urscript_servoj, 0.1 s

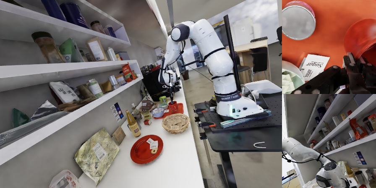R joints -16 14 -21 -141 41 149 -82, 396 -266 122, 18 19 -96, -20 97 16, 7. Camera 237 763 547, 41 -89 -20, -88 -32 -36
servoj([-0.2851, 0.2394, -0.3584, -2.4533, 0.7082, 2.5985, -1.4355])
rq_move(236)

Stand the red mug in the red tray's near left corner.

servoj([-0.3010, 0.3133, -0.3332, -2.4312, 0.7748, 2.6324, -1.5187])
rq_move(254)
